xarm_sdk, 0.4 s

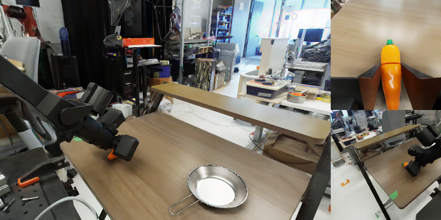R 519 150 18, 66 19 -73, 27 -96 0, 30. Camera 290 -321 349, 60 70 -37, 76 -65 0
arm.set_servo_cartesian([519.1, 150.4, 17.9, 179.6, -43.5, 16.2])
arm.set_gripper_position(299)

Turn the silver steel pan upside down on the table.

arm.set_servo_cartesian([518.3, 150.8, 16.4, 179.6, -43.5, 16.2])
arm.set_gripper_position(410)
